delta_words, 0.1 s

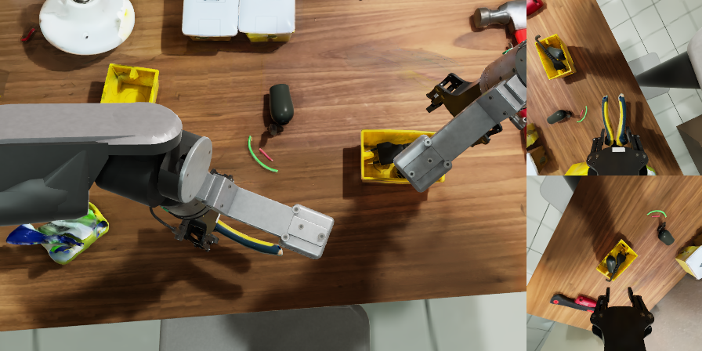R 227 728 251, -10 99 11, -63 -15 76, 41. L -63 760 135, 12 99 0, -36 4 -93, 51. Camera 850, -1 97 24, 100 1 0

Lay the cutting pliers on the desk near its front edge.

R left 26 down 7 away 6 tipnear 1 ccw 7 tipright 1 open 1 L left 11 down 4 near 37 tipnear 1 cw 1 tipright 2 close 42
